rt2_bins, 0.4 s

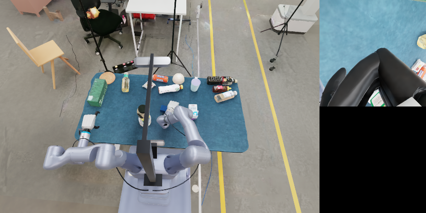R 479 -118 37, 10 33 -94, 96 -28 0, 51, tips -21 90 124, -37 133 142, -32 79 89, -45 82 71, -59 81 57. L 321 416 173, 45 -28 -85, 88 -5 48, 91, tips -1 76 137, 13 155 144, 18 81 91, 33 83 75, 50 82 65. Camera -190 -37 1274, 50 0 -87, 0 -100 0

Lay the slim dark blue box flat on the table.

0 127 128 120 128 128 128 243 128 128 128 128 128 128 128 128 128 128 128 128 128 128 128 128 128 128 128 128 128 7 128 128 128 128 128 128 128 128 128 128 128 128 128 128 128
